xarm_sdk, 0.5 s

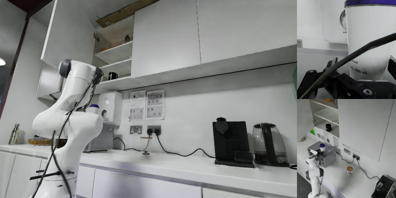R 530 550 303, 98 18 -1, 18 -98 0, 88. Camera -357 -575 130, 83 48 26, 49 -87 3
arm.set_servo_cartesian([529.5, 550.0, 302.7, 176.4, -89.5, 13.8])
arm.set_gripper_position(850)

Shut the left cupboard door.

arm.set_servo_cartesian([411.6, 525.6, 373.5, -0.2, -79.0, 190.0])
